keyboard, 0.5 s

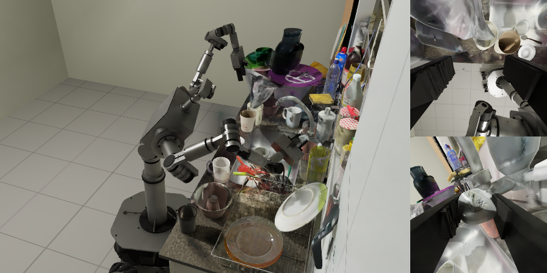R 485 1059 1519, 70 0 71, 65 42 -64, 40. L 221 944 2024, 24 97 -8, -28 -1 -96, 72. Base. Head -2 42. Camera 1236, 0 56 83, 100 0 0

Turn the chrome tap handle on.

R> r1 k31 l31 x12
